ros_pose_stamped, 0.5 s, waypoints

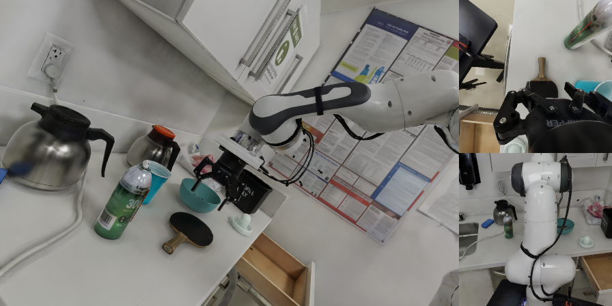R 532 188 136, -15 21 -97, 82 57 0, 88. Camera 70 663 387, 70 -69 -15, -54 -66 53
pose: {position: {x: 0.5320, y: 0.1878, z: 0.1361}, orientation: {x: -0.460, y: -0.878, z: -0.062, w: 0.115}}
gripper: {position: 0.0876}

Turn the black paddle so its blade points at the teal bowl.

pose: {position: {x: 0.5320, y: 0.1871, z: 0.1395}, orientation: {x: -0.461, y: -0.878, z: -0.061, w: 0.115}}
gripper: {position: 0.0871}
